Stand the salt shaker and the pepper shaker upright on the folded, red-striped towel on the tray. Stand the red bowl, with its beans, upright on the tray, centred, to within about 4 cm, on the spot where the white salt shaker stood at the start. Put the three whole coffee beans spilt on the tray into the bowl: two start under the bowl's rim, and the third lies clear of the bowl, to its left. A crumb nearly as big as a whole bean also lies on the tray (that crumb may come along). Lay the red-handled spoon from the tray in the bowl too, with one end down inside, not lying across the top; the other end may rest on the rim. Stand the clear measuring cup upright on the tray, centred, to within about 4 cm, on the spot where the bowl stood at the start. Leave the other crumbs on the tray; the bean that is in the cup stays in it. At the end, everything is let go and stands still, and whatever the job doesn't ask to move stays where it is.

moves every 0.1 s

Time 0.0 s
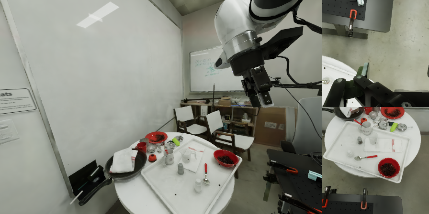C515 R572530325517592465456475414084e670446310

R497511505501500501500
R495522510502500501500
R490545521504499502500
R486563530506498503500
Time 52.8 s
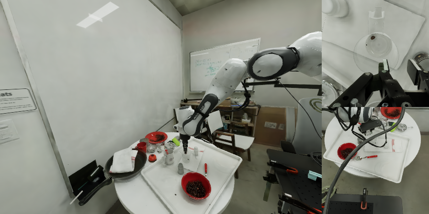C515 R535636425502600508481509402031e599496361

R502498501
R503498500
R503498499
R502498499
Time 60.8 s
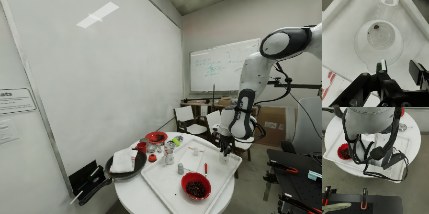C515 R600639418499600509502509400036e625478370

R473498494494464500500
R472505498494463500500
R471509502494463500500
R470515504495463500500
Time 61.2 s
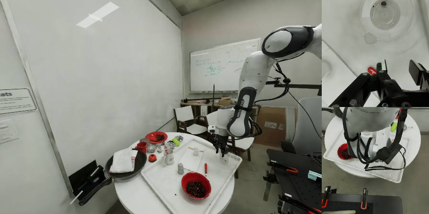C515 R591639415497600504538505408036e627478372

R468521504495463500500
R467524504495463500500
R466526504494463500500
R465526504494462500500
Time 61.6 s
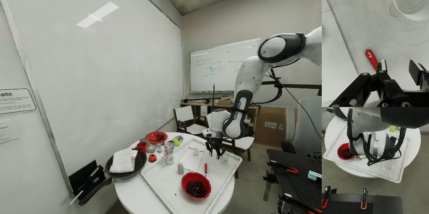C515 R582644414496600499569502428036e627484377

R465525505495462501500
R468523506495466501500
R471522506495469501500
R477517506496477501500
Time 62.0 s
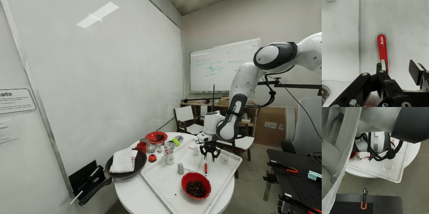C515 R574649414497600495589500454036e627491381

R483513507497483501500
R489509506497489500500
R493506505497493500500
R495504505498496500500
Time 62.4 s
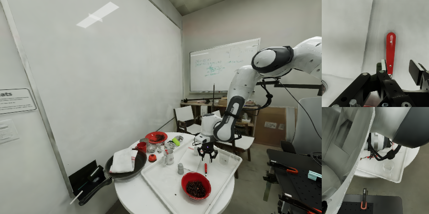C515 R571651414497600494593500464036e627494382

R497503504498497500500
R497502503498498500500
R498502503498498500500
R498502503
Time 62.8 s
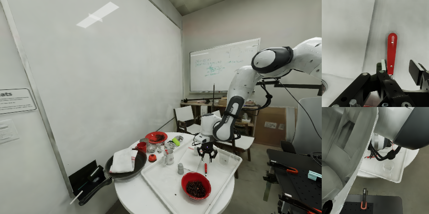C515 R571651415498600493594500465036e627495383

R498502502
R499502501
hold
hold
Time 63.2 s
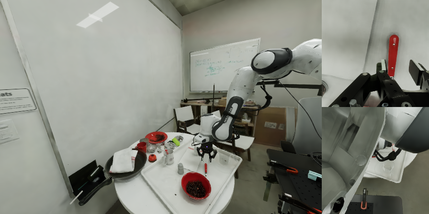C515 R570652416497600492594500466036e628496384

hold
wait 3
R500504499
R500509499
R500520498500499500500
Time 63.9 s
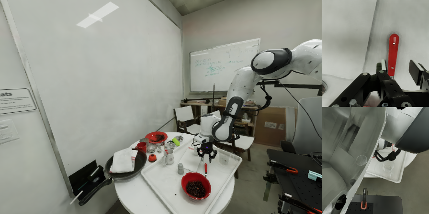C515 R570653415497600491594500466036e628497384

R500530498
R499533500
R498532502
R497524504502498501500
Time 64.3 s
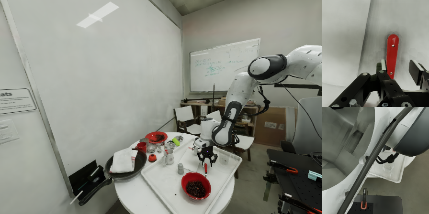C515 R571660413498599489594498466036e627502386

R496516505503498501500
R496509506503498501500
R497505506503499501500
R498503506503499501500
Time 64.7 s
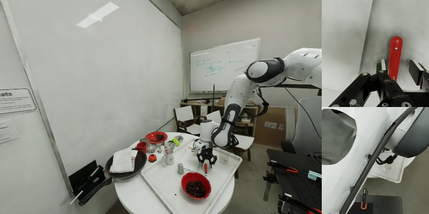C515 R571663413499599489594498467036e626505386

R499503505503499501500
R499503504503499501464
R499503503503499501464
R499502502502500501466
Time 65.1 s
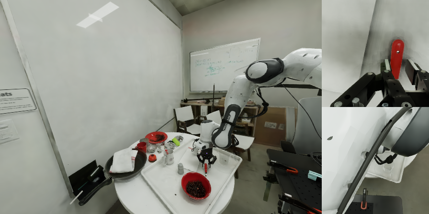C515 R570664415498600491595499468021e625505386

R499501501501501501475
R500500500500501500484
R500500500500501500486
R501500500500501500486
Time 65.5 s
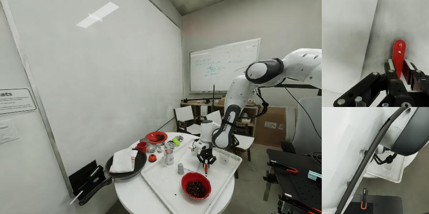C515 R570664415498600492595500468015e625505386

R505496501500501500486
R510492503
R518481505
R525471507
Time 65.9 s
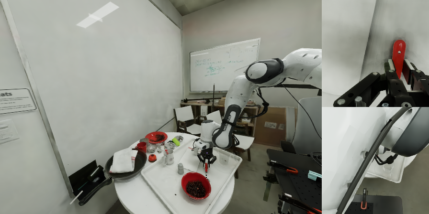C515 R572663416497600493594500467015e626504386

R524454504
R520440500
R505434488502500498490
R495432477505501495490
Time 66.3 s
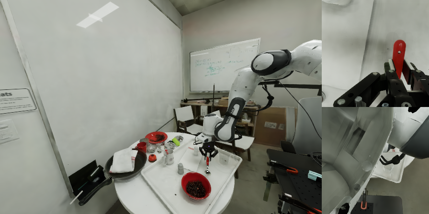C515 R575654420496600495594502465015e630497385

R479440461511505491490
R467448450516509488490
R458456445520511486490
R453461444523512487490
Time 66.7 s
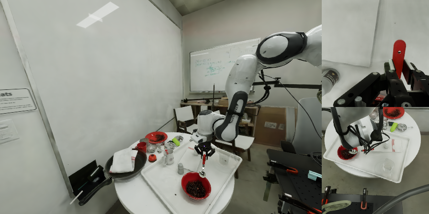C515 R562640407505599511591500458015e615484367

R461473453520512489490
R472485464518511490490
R487504481512508493490
R496519494507506495490
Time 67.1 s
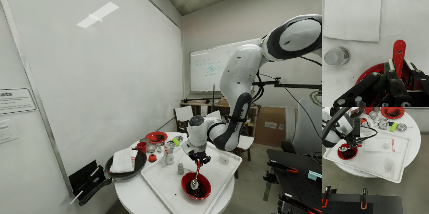C515 R550637392514596526587501451015e600482348

R503528503504504496490
R505532507502503497490
R503526507501502498490
R500519505
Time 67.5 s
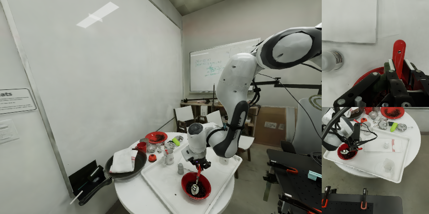C515 R551645392517595528586500449015e596488348

R497511503
R497505503
R498502502
R498500502
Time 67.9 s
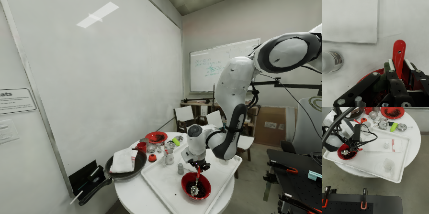C515 R551647393517595528586500449015e595490349

R499499502501500500518
R499499502501500500518
R500499501500501500518
R500500500500501500510
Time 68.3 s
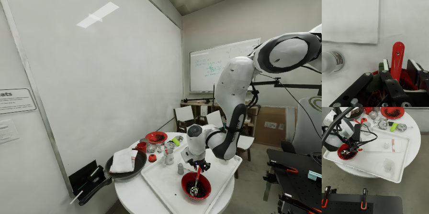C515 R551647393517594528586500449032e595490348

hold
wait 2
R498487497
R495475493
R487470497498509502505
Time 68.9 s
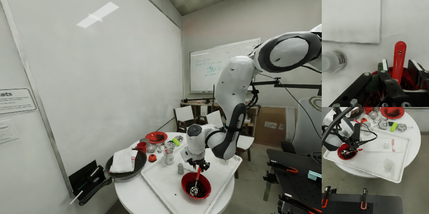C515 R549645393516595528585501448033e595489349

R481468501496516504505
R477475509494525506511
R474485517492530508506
R473494522491533509512
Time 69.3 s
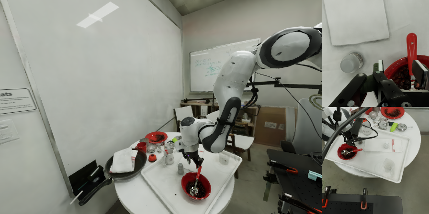C515 R541639396513597521570505429045e598488351

R471502523490535510506
R469507523490535510514
R466511521489535510509
R467511519490532509514
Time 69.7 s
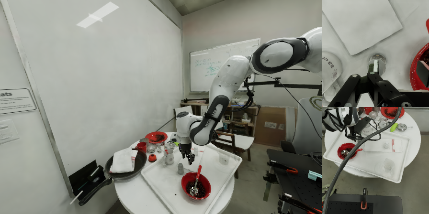C515 R534639404508599511544506411057e600492358

R468510516490529508507
R475507511492522506506
R481505506493516504500
R488503500495510502500
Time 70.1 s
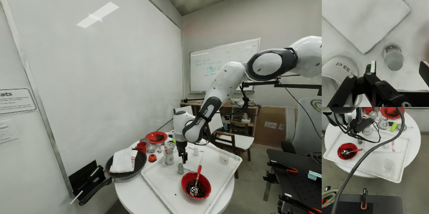C515 R526641410501600504519504402064e600499363

R492502497495506501500
R495500494496503500500
R497500494496502499500
R499499494496501499500
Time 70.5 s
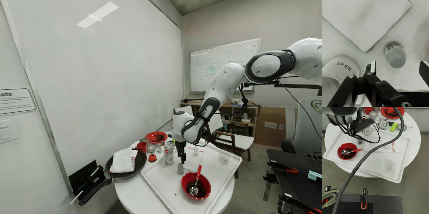C515 R525642410500600503516503401064e599500363

R499499494496501499500
R499499496497500500500
R499499498
hold
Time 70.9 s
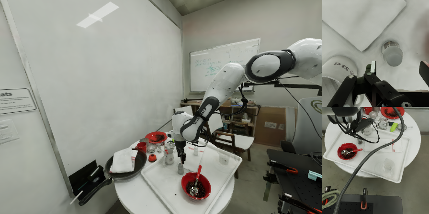C515 R524641409500600500515500401064e600500364

hold
hold
hold
hold
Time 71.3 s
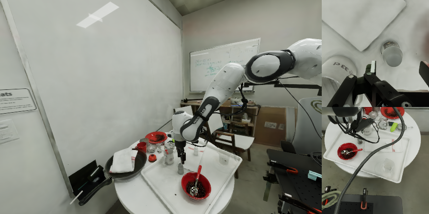C515 R524641409500600500516500401064e600500364

hold
R500505500
R500511500
R500524500
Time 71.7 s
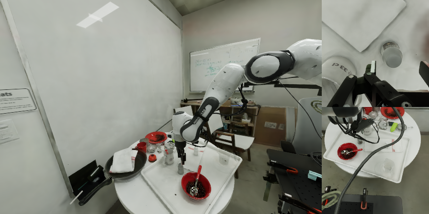C515 R525643408501600499516499401064e600501364

R499534501
R498540502
R496543503
R494537505
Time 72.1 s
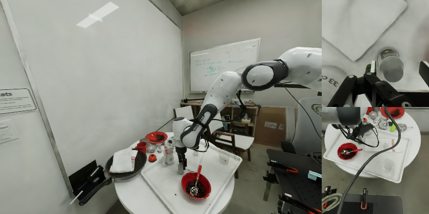C515 R526653407502600497516497401064e598509365

R493530506503500502500
R493520507503500502500
R493512507503500501500
R494506506503500501500
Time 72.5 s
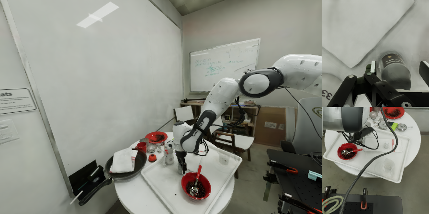C515 R525660408501600497515497401064e597515366

R495502505503500501500
R496501504503499501500
R497501503503499501500
R498501503503499501460
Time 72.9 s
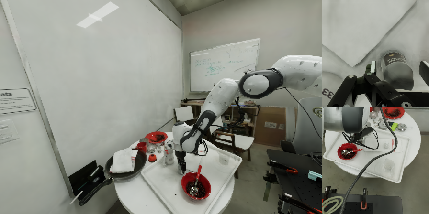C515 R525660408501600498515497401063e597515366

R498501503503500501460
R499501502502500500460
R500501501502500500460
R500500501501501500460
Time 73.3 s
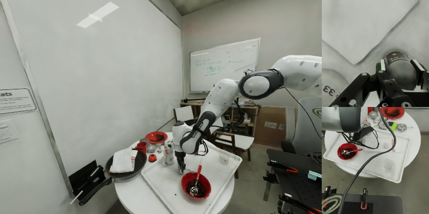C515 R524660409501600500517500401037e596516365

R501500501500501500462
R502500500500501500464
R502500500500501500464
R502501500500501500464
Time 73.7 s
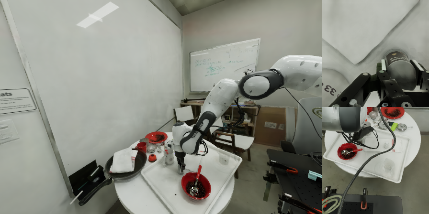C515 R524660409501600500516500401036e596516365

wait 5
R501500499
R502491499
R502482499
R512474509
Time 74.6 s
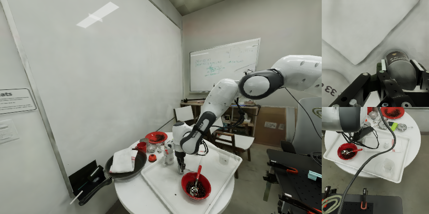C515 R524660409500600500516500401036e597515366

R521467519
R535469534
R545474544
R551481548
